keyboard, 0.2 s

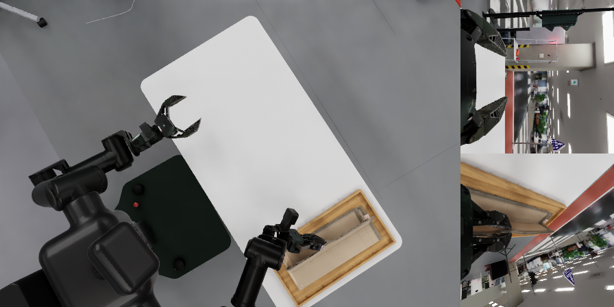R 363 1338 -250, 92 37 -12, 28 -85 -45, 9. L -120 1214 269, 83 -5 56, 56 0 -83, 94. Camera 1440, 0 100 7, 100 0 0

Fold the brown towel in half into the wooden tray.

R> a1 f1 w1 x9
